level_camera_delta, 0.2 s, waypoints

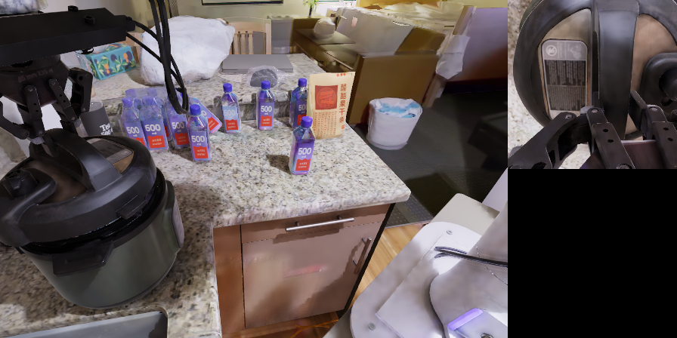R -278 213 336, -7 100 3, -52 -1 -86, 31. Camera 522, 0 62 79, 100 0 0

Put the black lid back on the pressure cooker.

R486509508503503502470
